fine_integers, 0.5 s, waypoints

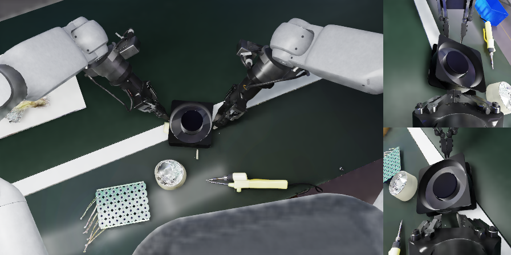R 390 -114 24, -30 59 -75, 84 -21 -50, 29. L 422 14 24, -50 -52 -69, -85 16 50, 0. Camera 110 1 954, 28 -5 -96, -16 -99 0
39028,-11372,2430,-20120,-13509,-1040,2910,42233,1365,2371,16476,-16512,242,0

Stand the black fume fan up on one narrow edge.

40220,-9970,6766,-20511,-16411,-4346,2826,41985,-128,6524,16601,-18362,4169,0
